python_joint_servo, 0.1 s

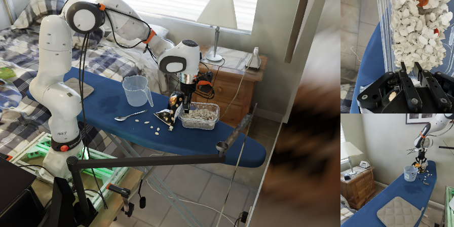R joints -14 14 -31 -125 12 138 -154, 394 -395 52, 1 0 -100, -98 -18 -1, 24. Camera -690 -792 914, 72 32 -61, 41 -91 0
arm.servo_j([-0.251, 0.248, -0.543, -2.184, 0.213, 2.407, -2.679])
arm.gripper.move(0.024)

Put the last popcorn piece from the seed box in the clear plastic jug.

arm.servo_j([-0.309, 0.249, -0.481, -2.204, 0.204, 2.437, -2.677])
arm.gripper.move(0.023)
